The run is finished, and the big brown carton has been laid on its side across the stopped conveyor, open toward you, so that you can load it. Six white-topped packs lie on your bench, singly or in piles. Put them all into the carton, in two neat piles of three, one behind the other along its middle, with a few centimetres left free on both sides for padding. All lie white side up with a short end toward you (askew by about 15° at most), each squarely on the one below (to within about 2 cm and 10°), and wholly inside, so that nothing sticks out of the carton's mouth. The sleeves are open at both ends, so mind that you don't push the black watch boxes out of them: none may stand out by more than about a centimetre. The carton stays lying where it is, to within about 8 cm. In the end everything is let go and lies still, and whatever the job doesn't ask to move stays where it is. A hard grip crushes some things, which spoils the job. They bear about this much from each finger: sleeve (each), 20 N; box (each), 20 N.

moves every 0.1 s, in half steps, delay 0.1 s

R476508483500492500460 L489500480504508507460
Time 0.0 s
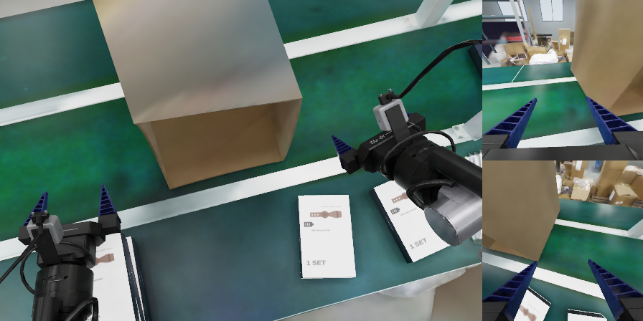C573 R552702333460559570586499550104e608675229 L419702302487525596599500513104e441696171

R451514468502484501460 L480500461509514513460
R440520461502482501460 L470510452508514517471
R441520459502482501460 L471510453508516517489
R441518459502480501460 L472510451506516516500
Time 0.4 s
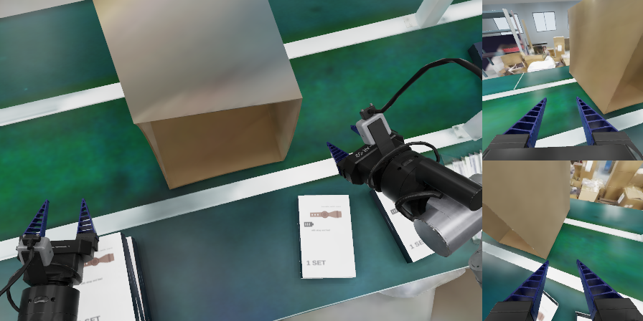C573 R543705327453558567581498559049e607676227 L416700295495516599600509503062e428688161

R442518461502482501460 L474512451505516514500
R442518461502482501475 L477514454499518512500
R441518459502480501493 L477518454494520513500
R443518459502482501500 L479516457493520511500
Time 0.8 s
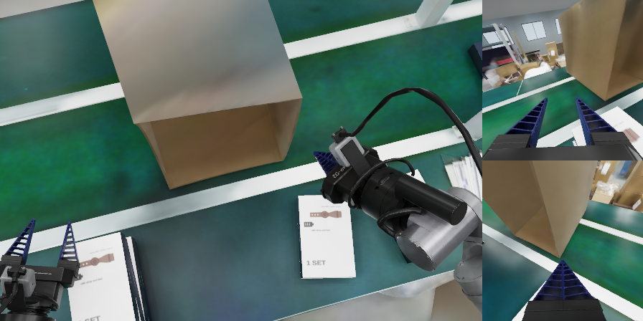C573 R532709320445557561573497568000e606678225 L411701287505513599598517492060e411673152

R443518459501482502500 L479520457489520509500
R439518458501480502500 L481518455489522509500
R443518459502482501500 L481518457489520509500
R442516461502482501500 L479520457489520509500
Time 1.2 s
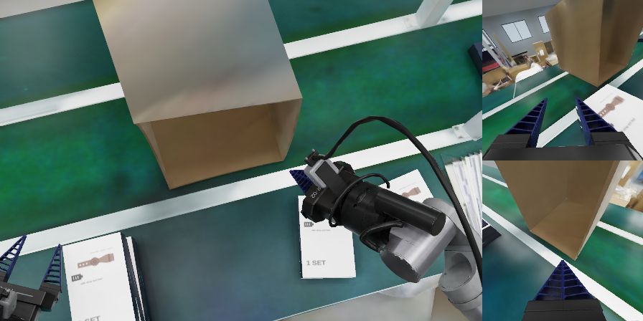C573 R521713312437556554563497577000e604679224 L408703278520519596594524476060e394651155

R438516460502482501500 L477518454489522509500
R442516463502482501500 L477518456489520509500
R440516461498484501500 L483522462487520509500
R442518461494486500500 L489524466487522509500
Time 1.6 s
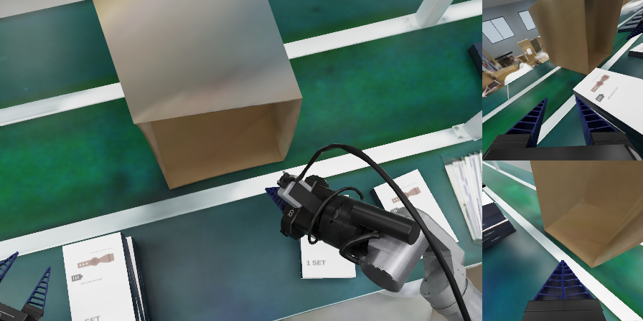C573 R509716304430555546552495585000e601682225 L404705270533527590587527460060e387635162

R442518461492486500500 L490524468489520509500
R444520462488488499500 L498526477489520509500
R442520461484488500500 L507530483487520509500
R442518461484490500500 L508528488489520509500
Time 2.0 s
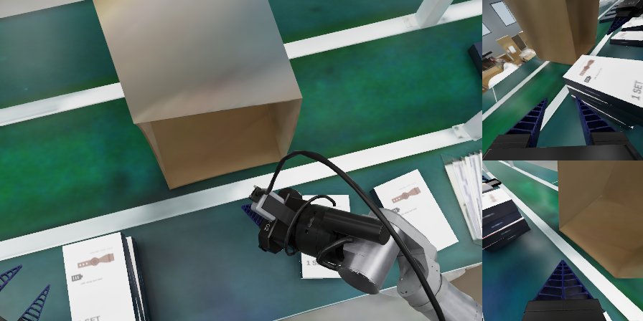C573 R495721294426558534543502590000e595686229 L404711263546538580577528442060e384628170

R444518462484490498500 L508528486490520508500
R442518461482490497500 L506530485488520507500
R444516464484490500500 L506528487489520509500
R442516461484488500500 L507528489489520509500
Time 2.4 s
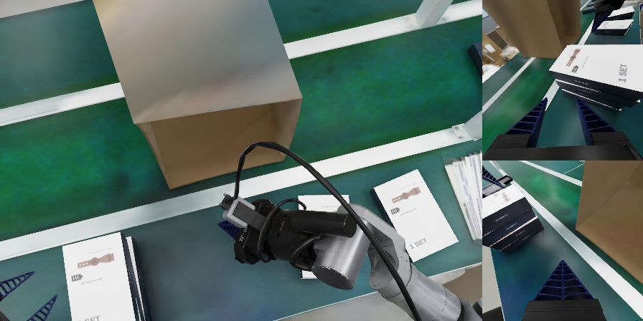C573 R484725286425563521537513592000e586690235 L406718259555548568565527429060e383629174

R443520459482490497500 L509528488490520508500
R442518461484490498500 L507526489490520508500
R444520462484490498500 L508528488490520508500
R444520462482490499500 L509528490490520508500
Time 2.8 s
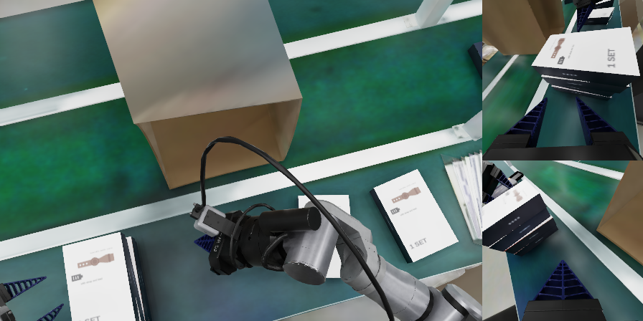C573 R472728278425566507530524592000e577692240 L408724256562557555551524418060e382631178

R445518460482490499500 L509528488490520508500
R449518465484490498500 L509526490490518508500
R455516469486492498500 L507524491490516506500
R463514475488492497500 L506518493495514505500
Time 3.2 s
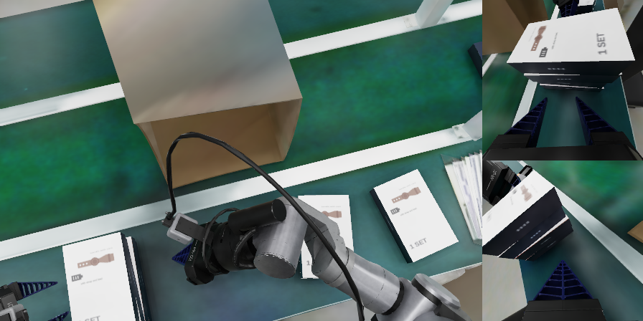C573 R461732270425566494524535591000e567693244 L410730253565564540537519409060e381634182

R471510478490494497500e480492526 L504516495495510505500
R476508483494496500500e489490526 L505512495495508503500
R488508491 L502506499
R491506493496498499500 L501506498498504501500
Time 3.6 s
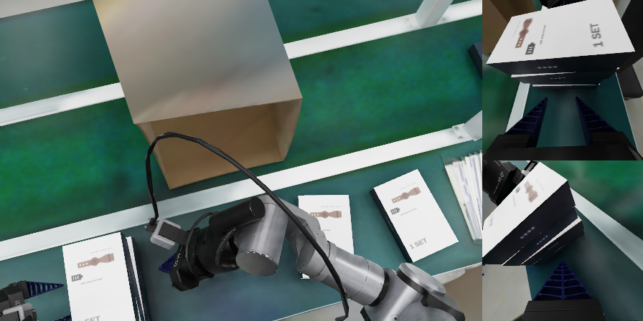C573 R455734266426566487520541589000e562692248 L411733252566567533530517406060e381636185

R488504492 L501508496497504503500
R486504492496496499500 L502506499498504501500
R489504493e496488522 L505506497498504501500
R489504493e500488523 L502506499498504501500
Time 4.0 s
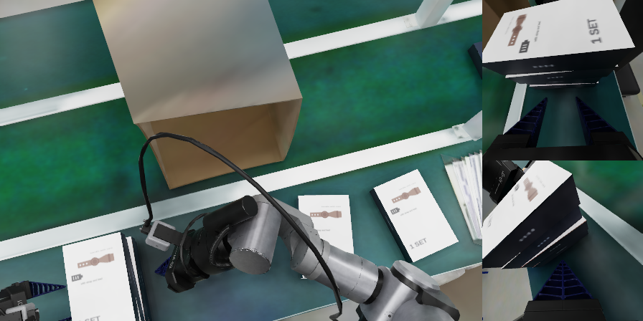C573 R453735265426566484519543588000e560692249 L411734251566569530527516405060e381637185

R492506492498498499500 L503506497
R491504493496498499500 L503506497498504501500
R494502498 L501506498
hold
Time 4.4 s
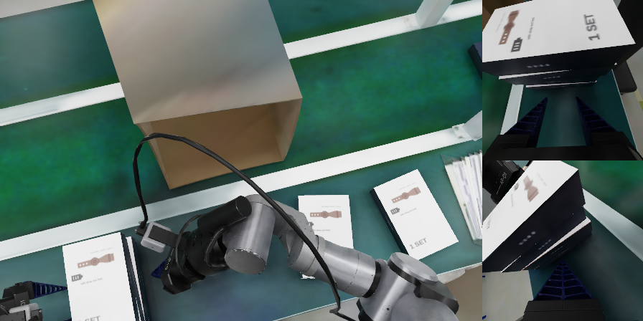C573 R451735264427566482519544588000e560691252 L412735250566570527524514404060e381637186

hold
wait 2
R492498492 L520498501
R483496485500502500500 L539496502
R477494487 L543494501501504498500
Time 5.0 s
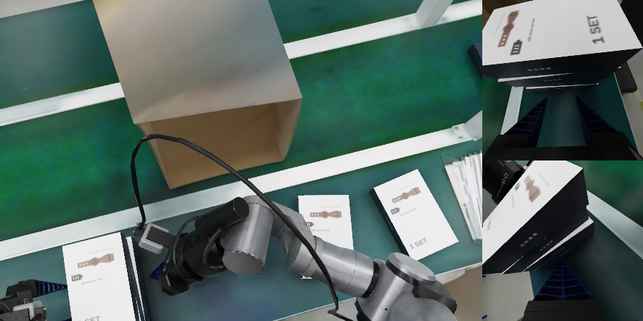C573 R450735262427566482519544588000e559690252 L414735251566570527524514404060e381637186

R474494489e488492515 L537496502
R481492493e494488521 L528496504501502498500
R489492495499500502500 L525494501500502494500
R489486495 L523488500500502494500
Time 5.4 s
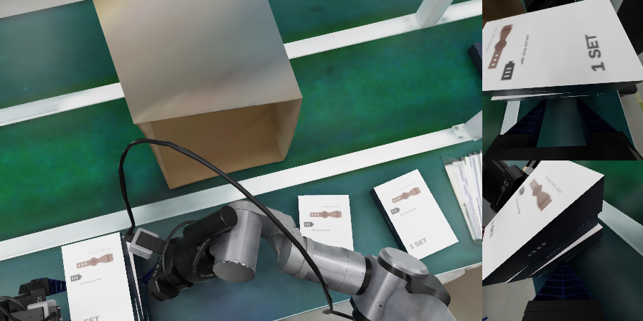C573 R446735261427567483520544587000e557689254 L419735251566570526523514404060e381636187

R489482495 L522484502502502494500
R489464495500498506500e504486522 L523468500502502494500
R486448496500498506500e505482528 L520456501
R486450496500498506500 L518458503
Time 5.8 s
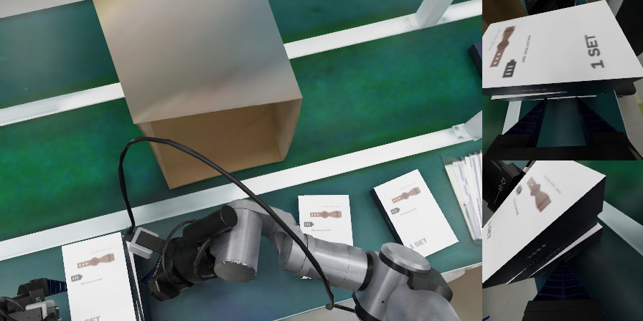C573 R447732261428567482520545587000e557688256 L419732251566570526524514404060e381634186

R487458494500498506500 L521466500
R489470495 L523478500500502494500
R487478494 L520488501
R487482494 L520490501
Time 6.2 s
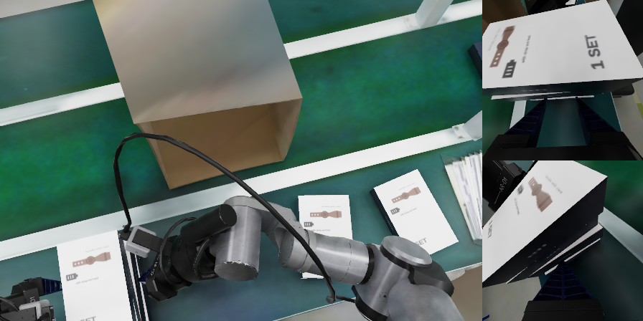C573 R446728261428567482519544588000e557687258 L419728251566570526524514404060e381630186

R487482494 L520490501
R487482494 L520490501
R486482496 L520492501
R486482496 L520492501
R487482494 L520490501
R510486509503500505500 L543494516
R531490523505500505500 L566498531
R543496533505502505500 L577498538504504495500
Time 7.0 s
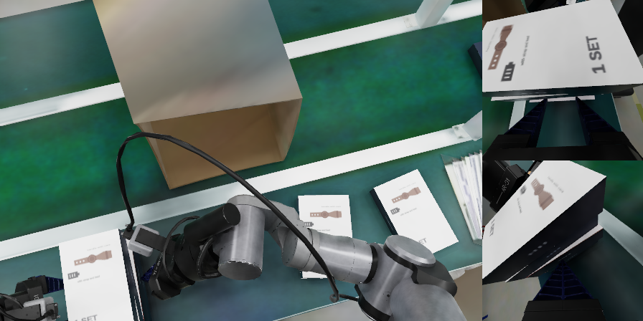C573 R449728262428567483519543588000e560686258 L422728253566570526524513404060e381631187

R542494530507502506500 L575498535
R542492530507500506500 L575498535
R540494530505500505500 L575498535501502496500
R539494531507502506500 L575498535
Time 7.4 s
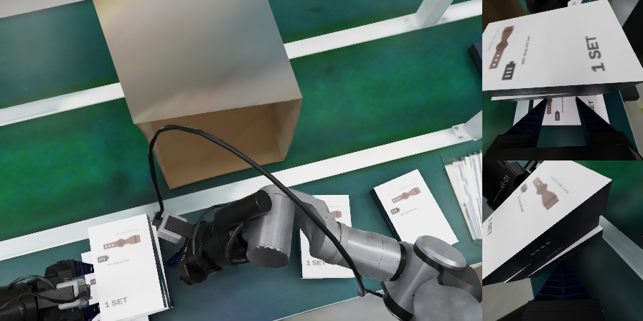C573 R459730269428568486519539590000e569685258 L432730259566570526524514404060e381636190

R542494530507502506500 L576496533502502494500
R542494530505500505500 L576496533502502494500
R540494530507500504500 L575496535504502495500
R539496531507502504500 L575496537504502495500
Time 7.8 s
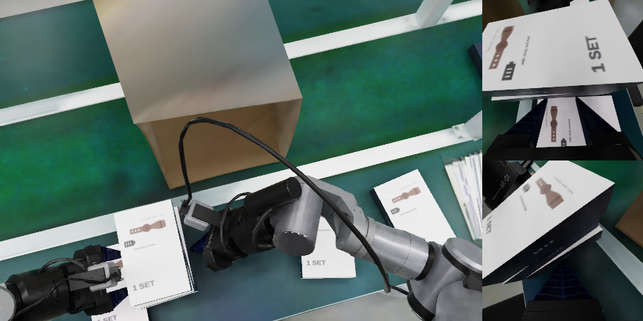C573 R472732277427568490520534592000e580682257 L445732267566571527525513404060e382642198

R540496530505500505500 L575498535
R540496530505500505500 L575496535
R539496531507502504500 L575496537
R539496531507502506500 L575496537
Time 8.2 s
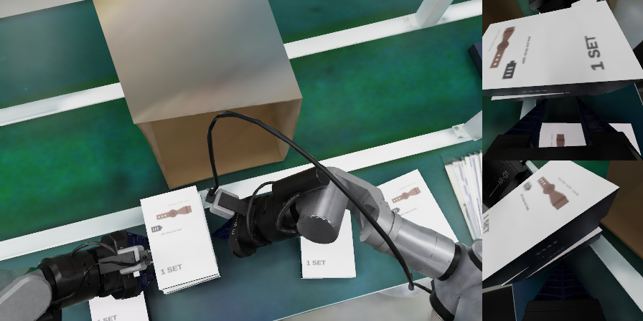C573 R483734284428569494520530593000e588679256 L456734274566570527525513404060e384647207

R539496531505500505500 L575496537
R539496531505502505500 L575494537
R537496531507502506500 L575494537
R537498531507502504500 L575494535504500495500
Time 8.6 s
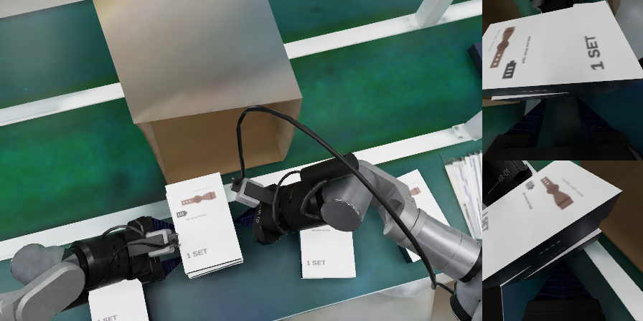C573 R494736291428569497521525595000e594676254 L467736281566570527525513404060e389651217

R539498531505502504500 L575494537504500495500
R528496535507502506500 L566492541504502495500
R518496540511502505500 L556492546504502495500
R499496548513504506500 L537496554
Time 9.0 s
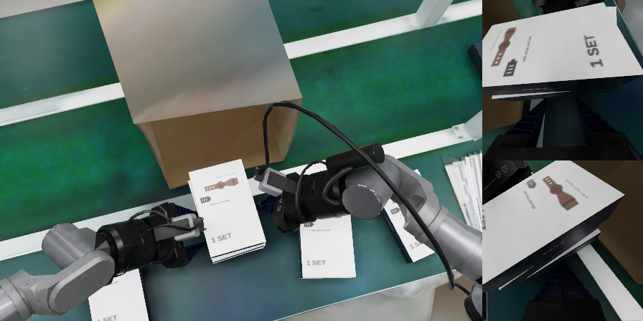C573 R504738298428569502522520595000e598674252 L477738288566570528526513404060e394654225

R484496550515504506500 L524494556
R476490533511502507500 L516490540
R479496515507500506500 L516496523
R481506509505500505500 L520504518
